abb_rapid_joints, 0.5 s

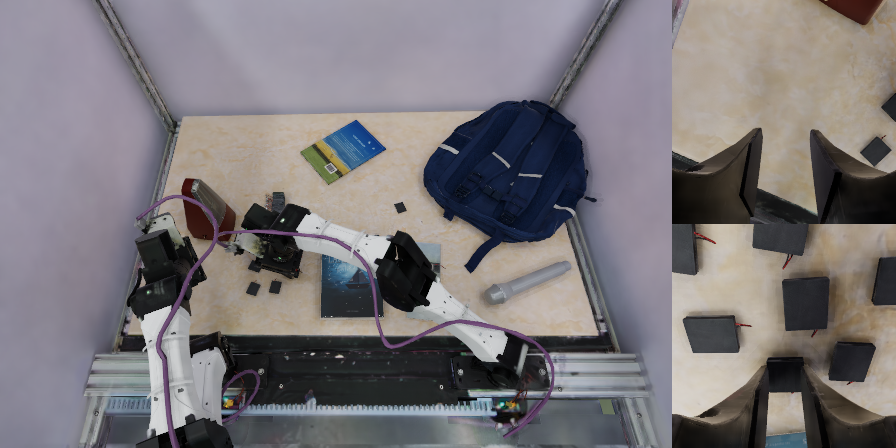R joints 63 151 140 -63 -4 -17, 243 173 16, 3 28 -96, 99 -17 -2, 22. L joints 20 39 35 -42 -3 -3, 193 386 129, 62 29 -73, 42 -91 0, 36. Camera -156 21 970, 49 3 -87, 1 -100 -3
T_ROB_R: MoveAbsJ [62.5,150.8,139.9,-63.0,-4.3,-17.0], vmax, fine, tool0;
T_ROB_R: g_MoveTo 22.0;
T_ROB_L: MoveAbsJ [20.2,38.9,34.7,-41.7,-2.9,-3.2], vmax, fine, tool0;
T_ROB_L: g_MoveTo 35.7;

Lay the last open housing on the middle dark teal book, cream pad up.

T_ROB_R: MoveAbsJ [63.4,150.6,139.9,-63.1,-3.0,-15.4], vmax, fine, tool0;
T_ROB_R: g_MoveTo 35.8;
T_ROB_L: g_MoveTo 36.3;
